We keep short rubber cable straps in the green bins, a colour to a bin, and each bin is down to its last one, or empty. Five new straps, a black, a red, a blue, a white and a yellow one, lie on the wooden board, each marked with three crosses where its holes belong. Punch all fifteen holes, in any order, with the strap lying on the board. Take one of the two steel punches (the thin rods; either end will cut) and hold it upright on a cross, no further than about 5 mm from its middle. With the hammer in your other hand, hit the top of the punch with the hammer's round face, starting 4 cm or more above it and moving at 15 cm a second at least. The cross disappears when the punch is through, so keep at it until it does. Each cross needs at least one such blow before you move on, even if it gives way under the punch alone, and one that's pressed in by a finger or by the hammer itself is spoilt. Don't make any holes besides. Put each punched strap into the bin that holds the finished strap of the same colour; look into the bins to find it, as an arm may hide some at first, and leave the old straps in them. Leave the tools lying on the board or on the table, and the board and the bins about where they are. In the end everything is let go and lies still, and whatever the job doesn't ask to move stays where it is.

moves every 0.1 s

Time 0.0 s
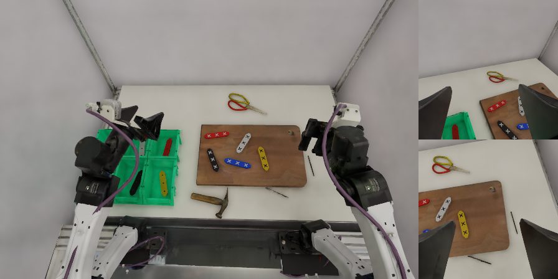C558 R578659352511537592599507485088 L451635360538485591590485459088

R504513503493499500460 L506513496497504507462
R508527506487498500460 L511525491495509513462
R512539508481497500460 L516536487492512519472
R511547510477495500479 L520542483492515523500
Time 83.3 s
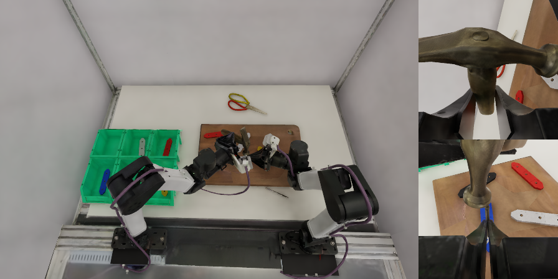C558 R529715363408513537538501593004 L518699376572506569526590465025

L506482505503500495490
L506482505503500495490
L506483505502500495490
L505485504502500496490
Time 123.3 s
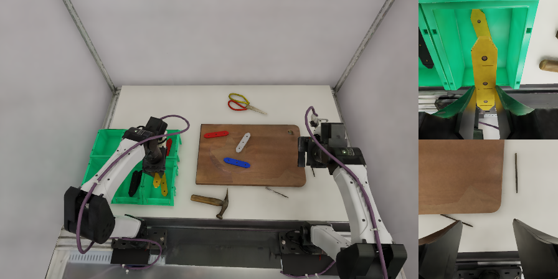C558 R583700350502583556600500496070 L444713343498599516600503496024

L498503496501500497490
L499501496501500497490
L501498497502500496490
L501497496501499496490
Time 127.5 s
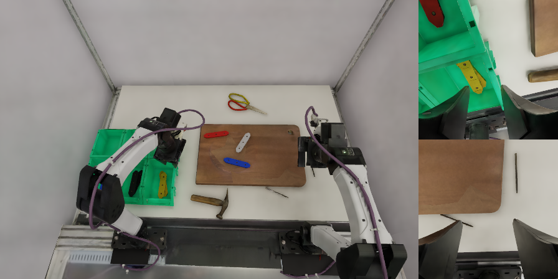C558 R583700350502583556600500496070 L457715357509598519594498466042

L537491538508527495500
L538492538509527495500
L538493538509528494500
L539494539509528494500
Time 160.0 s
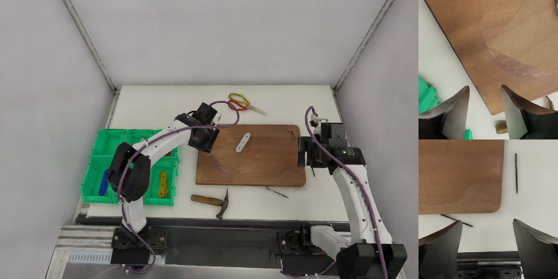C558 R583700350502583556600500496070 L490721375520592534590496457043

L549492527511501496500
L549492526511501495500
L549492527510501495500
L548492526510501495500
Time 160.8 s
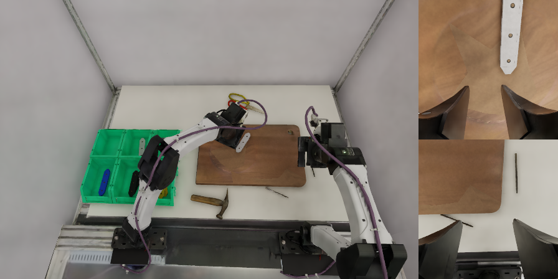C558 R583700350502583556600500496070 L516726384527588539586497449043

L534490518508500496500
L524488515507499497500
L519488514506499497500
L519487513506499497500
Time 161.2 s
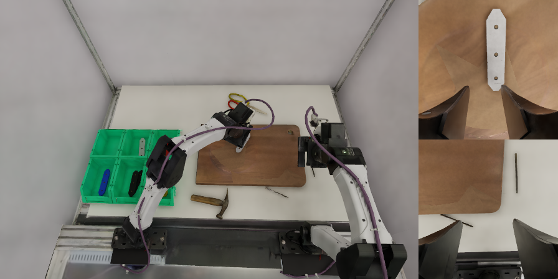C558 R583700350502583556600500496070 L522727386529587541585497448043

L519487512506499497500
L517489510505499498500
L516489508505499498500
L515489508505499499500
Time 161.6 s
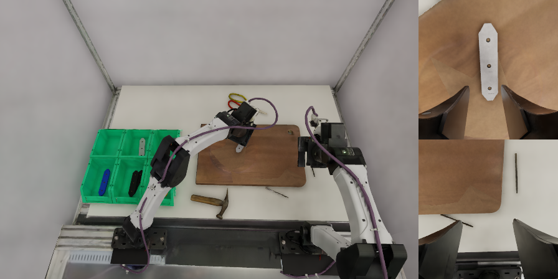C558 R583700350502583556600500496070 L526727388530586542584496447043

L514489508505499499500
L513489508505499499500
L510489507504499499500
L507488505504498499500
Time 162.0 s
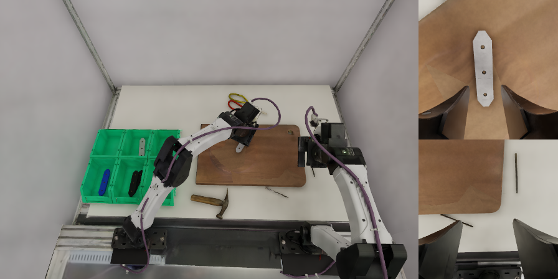C558 R583700350502583556600500496070 L529728389531585542584497446043

L505488505504498499500
L504487505504498499500
L504487505504498499500
L505487505504498499500
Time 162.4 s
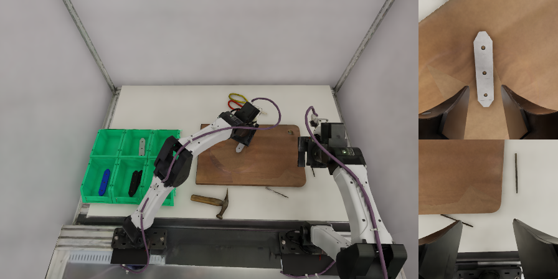C558 R583700350502583556600500496070 L529728389530585543584497446043

L505488504503499499500
L504491503
L501497502
L498502500
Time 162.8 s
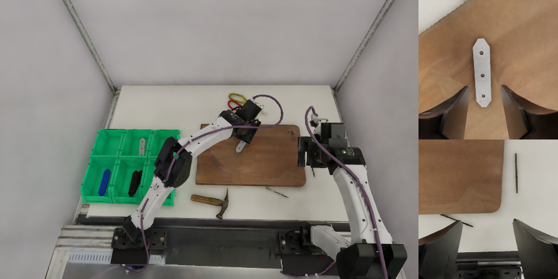C558 R583700350502583556600500496070 L530724390531583546585498447043

L498503500
L499503500
L499503500
hold
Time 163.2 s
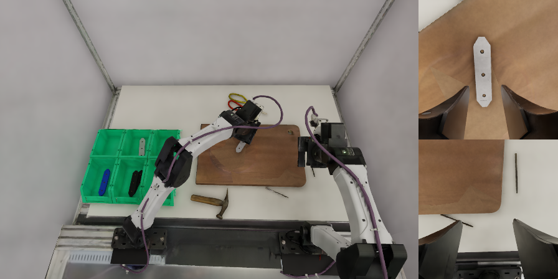C558 R583700350502583556600500496070 L530725390530584545585498447043

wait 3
L499511500499500501500
L498522500498500502500
L497529499497499503500
L496533498496499503500
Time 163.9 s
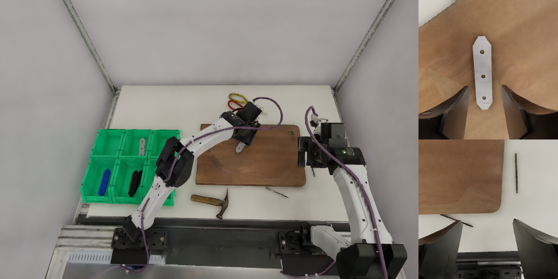C558 R583700350502583556600500496070 L530727390529585545585499447043

L496530498497499503500
L496524498498500502500
L498516500
L499510501
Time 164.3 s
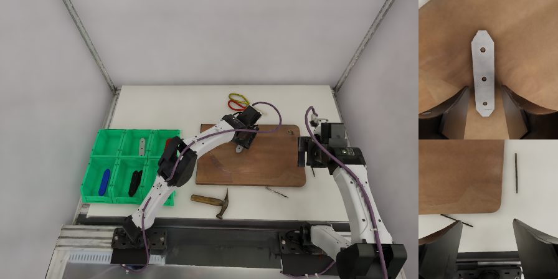C558 R583700350502583556600500496070 L529734389527587542585499447043

L500507501500500500460
L500507501500500500460
L499507501500500500469
L499507500499500500477
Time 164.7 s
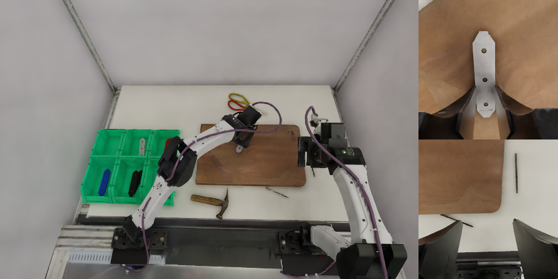C558 R583700350502583556600500496070 L529734389527586543585500447024

L499507500499500500477
L500507499499500500477
L501498500501500498490
L502488500502500497490
L502476501503500495490
L503465502505500494490
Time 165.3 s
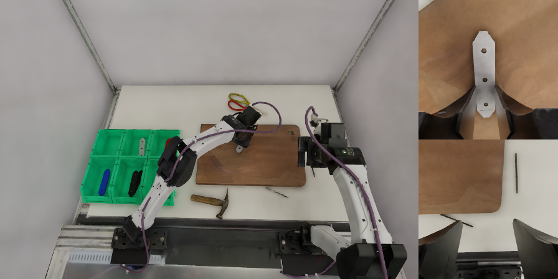C558 R583700350502583556600500496070 L529734389527586543585499447024

L504453503506500492490
L505442503508500491490
L493432503507499492490
L482425503506497493490
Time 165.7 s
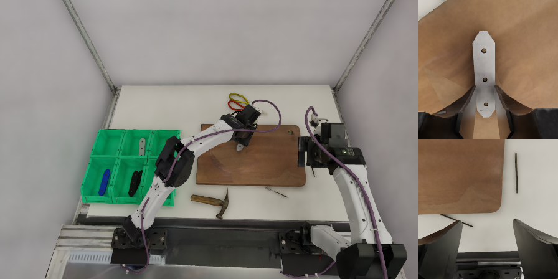C558 R583700350502583556600500496070 L529728389530584545585498447024

L467432501504495494490
L456444499501494497490
L448459497499493499490
L448466498499493499490
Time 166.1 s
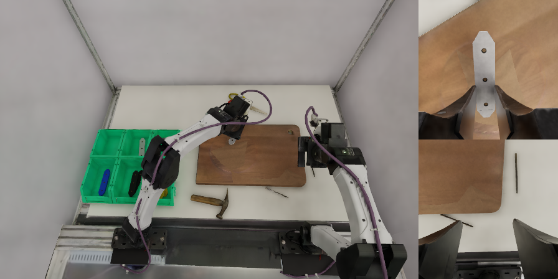C558 R583700350502583556600500496070 L518718390529583548588497453024

L450469495499494499490
L452467494499495499490
L454463496500495498490
L453463496501495499490
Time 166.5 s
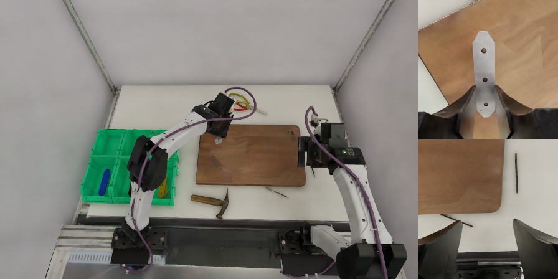C558 R583700350502583556600500496070 L504715390524585548591497460024

L451466494500495499490
L450468493500496500490
L451470492499496500490
L451471492499497501490
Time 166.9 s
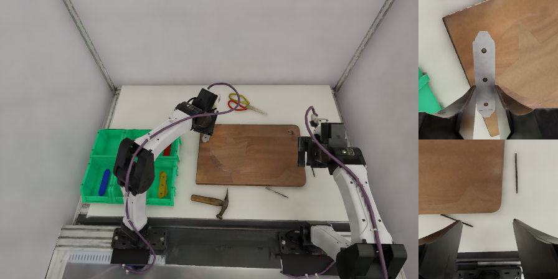C558 R583700350502583556600500496070 L491712391521585548594496467024

L451474491499497501490
L450477490499498501490
L450479490499498501490
L450480490499498501490
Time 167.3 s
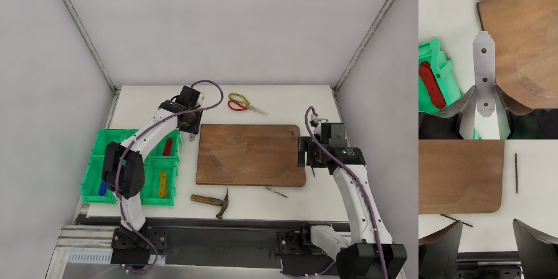C558 R583700350502583556600500496070 L475710390516587547597496474024

L452480491499498502490
L452482490499498502490
L452482489499498502490
L452484488499498501490
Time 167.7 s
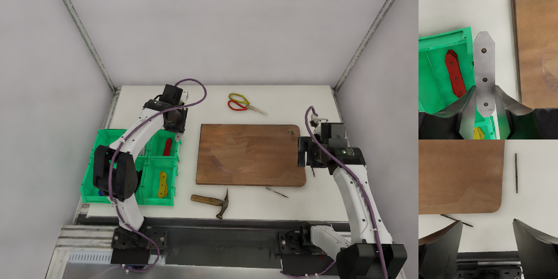C558 R583700350502583556600500496070 L460709390512588546598497481024

L452483488499498501490
L453483489499499501490
L454483489499499501490
L455484488499499502490
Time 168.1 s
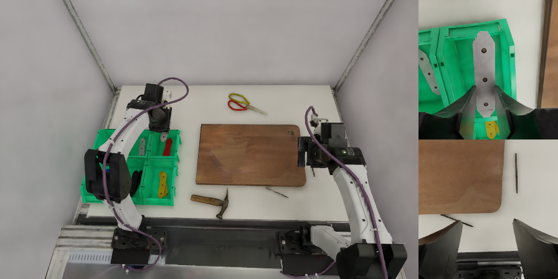C558 R583700350502583556600500496070 L447709390508589545599497487024

L455485487498499502490
L456485487498499502490
L456485488498499501490
L457484488499499501490
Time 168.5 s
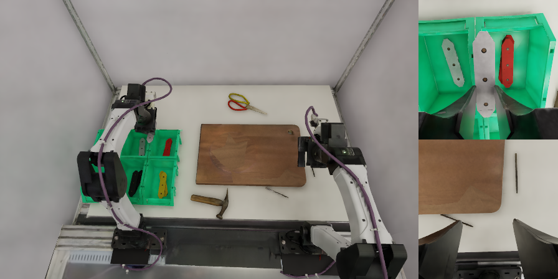C558 R583700350502583556600500496070 L431709389504590543600498495024

L471483489
L475484491500501501490
L479484492
L478485492500502500490
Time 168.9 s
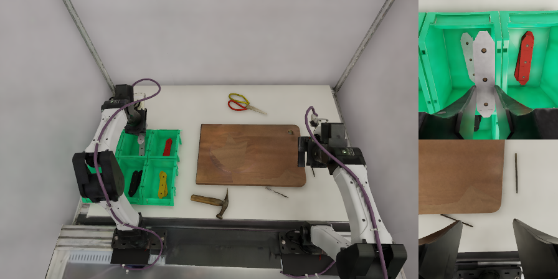C558 R583700350502583556600500496070 L422709388502591541600499498024

L482485493
L487489494
L494493496501503500490
L496495496501503500490
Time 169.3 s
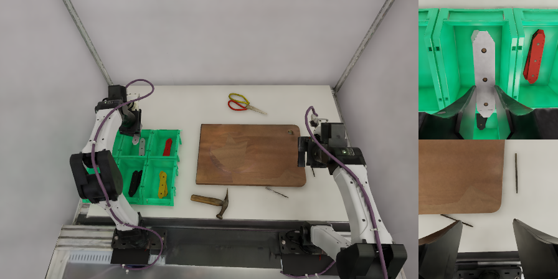C558 R583700350502583556600500496070 L417710388501591541600499499024

L495498496
L495500497
L495500498502503500490
L495499499502503500490
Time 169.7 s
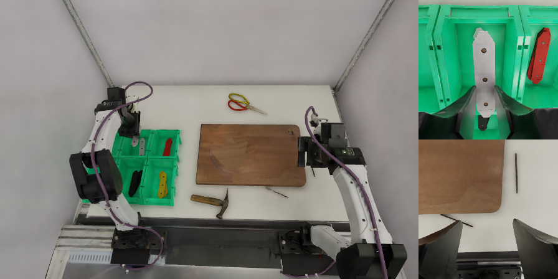C558 R583700350502583556600500496070 L416712387501592540600499499024

L496498499502503500490
L497495500502503500490
L499494500502503500490
L500493499502503500490
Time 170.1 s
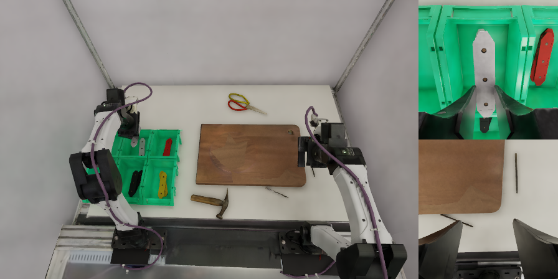C558 R583700350502583556600500496070 L415713387501591541600500499024

L500493499501503500490
L500493498
L500492499
L500492499
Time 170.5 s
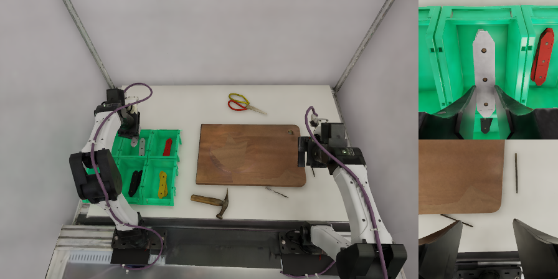C558 R583700350502583556600500496070 L415713387501591541600500497024

L500493499
L500493499
L500493499
L500493499
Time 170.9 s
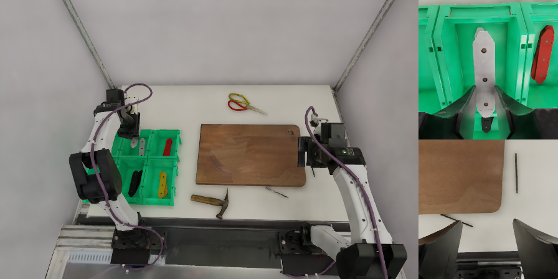C558 R583700350502583556600500496070 L415713386502592540600499496024

L500492501
L500493502
L500493502
L500495501
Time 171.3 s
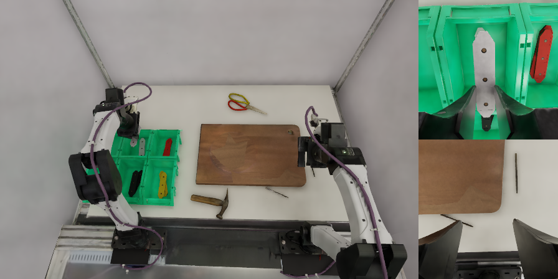C558 R583700350502583556600500496070 L415712386502591541600499496024

L500498501
hold
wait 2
L500515499
L499529497
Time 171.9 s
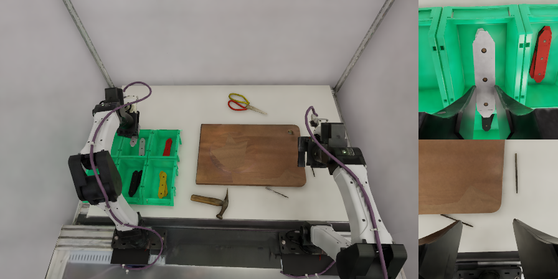C558 R583700350502583556600500496070 L415712387502591542600500496024

L499542495
L499552493
L499548497
L499543501503499500490
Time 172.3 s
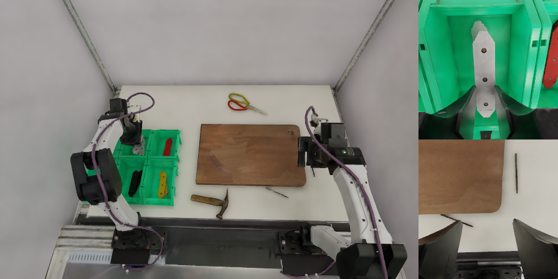C558 R583700350502583556600500496070 L415723383502592540600499496024

L499536504503500500490
L499533502
L499526502
L499523500
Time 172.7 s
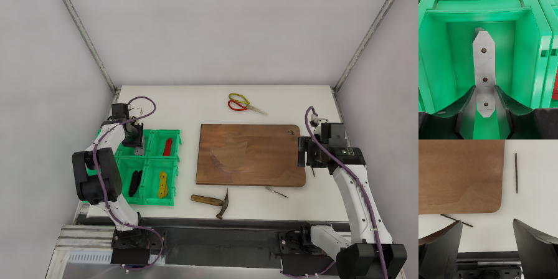C558 R583700350502583556600500496070 L415728385502590543600500496024

L500520498498500500514
L500520496497500499512
L501520494497500499512
L501521493496500499500
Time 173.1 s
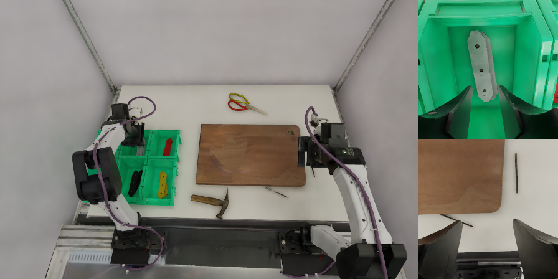C558 R583700350502583556600500496070 L415729385502590544600500496036

L501519493496500499500
L500511496
L500503499
L500483501
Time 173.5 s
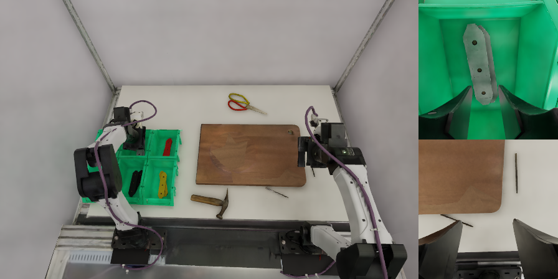C558 R583700350502583556600500496070 L415733384502591541600499496036

L500468501
L500449500
L500431502
L500420501
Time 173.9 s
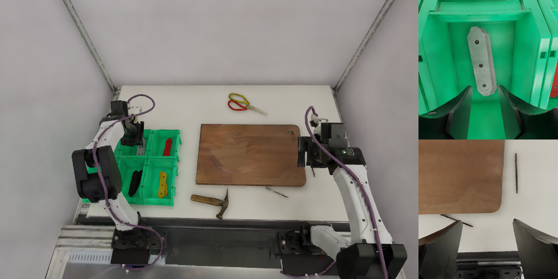C558 R583700350502583556600500496070 L415723386502591542600499497036

L501419496
L502426490498500500534
L502433485496500500534
L503454483496500500525
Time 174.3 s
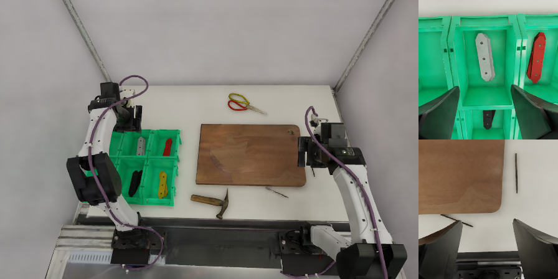C558 R583700350502583556600500496070 L414704389502589545600500497068

L503473482495500500500
L503489483495500500500
L502490486496500500500
L501488492
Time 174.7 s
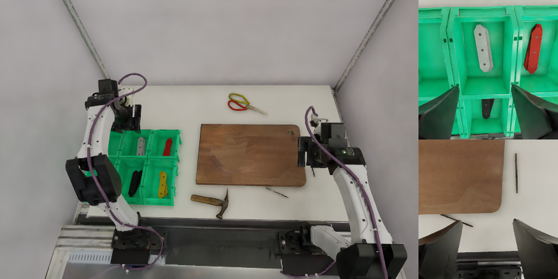C558 R583700350502583556600500496070 L415701386502591541600499497070

L501488494
L501488496
L500490498
L500492498
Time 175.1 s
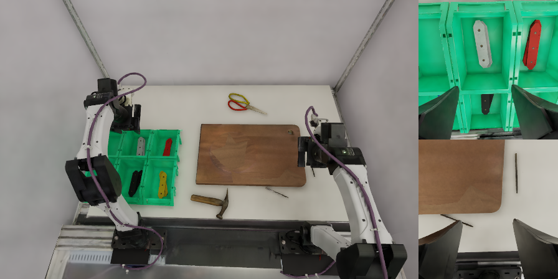C558 R583700350502583556600500496070 L415699384503592540600499497070

L500494500
L500496500
hold
hold
